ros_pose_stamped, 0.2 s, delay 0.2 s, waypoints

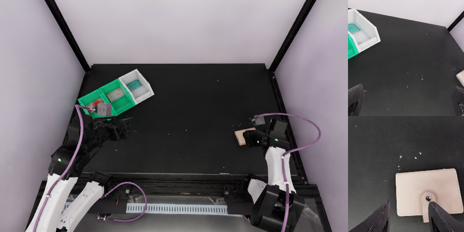R 247 -330 93, 61 17 -77, 17 -98 -9, 37. L 205 206 290, 78 -45 -43, -29 -88 38, 89. Camera -171 -12 956, 51 3 -86, 2 -100 -2
right_pose: {position: {x: 0.2468, y: -0.3301, z: 0.0927}, orientation: {x: -0.940, y: -0.064, z: -0.329, w: 0.070}}
right_gripper: {position: 0.0370}
left_pose: {position: {x: 0.2047, y: 0.2061, z: 0.2902}, orientation: {x: 0.845, y: -0.034, z: 0.474, w: 0.247}}
left_gripper: {position: 0.0892}

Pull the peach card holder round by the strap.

right_pose: {position: {x: 0.2547, y: -0.3465, z: 0.0774}, orientation: {x: -0.934, y: -0.103, z: -0.337, w: 0.051}}
right_gripper: {position: 0.0361}
left_pose: {position: {x: 0.2047, y: 0.2061, z: 0.2903}, orientation: {x: 0.844, y: -0.034, z: 0.474, w: 0.247}}
